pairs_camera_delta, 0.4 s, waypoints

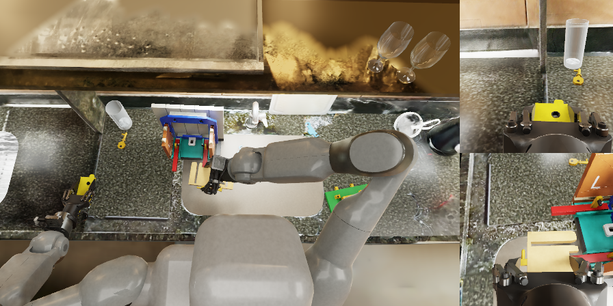R -95 91 1122, -49 20 85, 12 -95 29, 79. L -535 104 1168, 3 -67 74, 100 4 -1, 55. Camera 1217, 1 -33 -94

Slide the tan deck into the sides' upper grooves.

R: position x=-62 y=-7 z=+13 rotation rx=-0.9 ry=-2.0 rz=-2.8 grip=-13 | L: position x=+0 y=+0 z=+0 grip=-12
